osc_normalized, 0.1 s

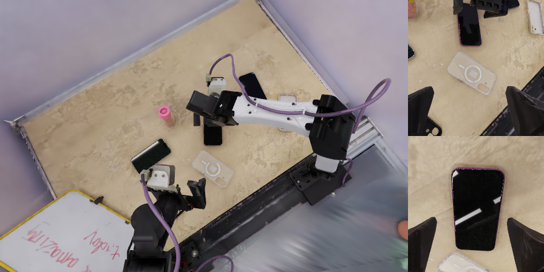R 355 -83 51, 35 -14 -93, -51 -86 -7, 90. L 215 101 215, 53 -67 -52, -59 -73 35, 90. Camera 185 62 837, 17 -11 -98, -54 -84 0

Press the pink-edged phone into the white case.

[0.000, 0.001, -0.017, 0.000, 0.000, 0.000, -1.00, 0.000, 0.000, 0.000, 0.000, 0.000, 0.000, -0.99]
